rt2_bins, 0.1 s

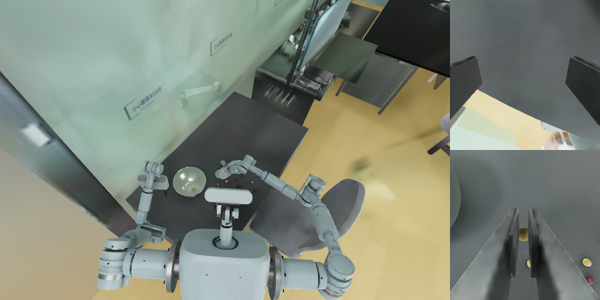R 633 52 118, 46 39 -80, 65 -76 0, 8. L 443 415 110, -4 0 -100, 1 -100 0, 88. Camera -125 16 1444, 56 1 -83, 6 -100 3

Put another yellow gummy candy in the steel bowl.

0 114 145 133 128 128 138 255 128 128 128 128 128 128 3
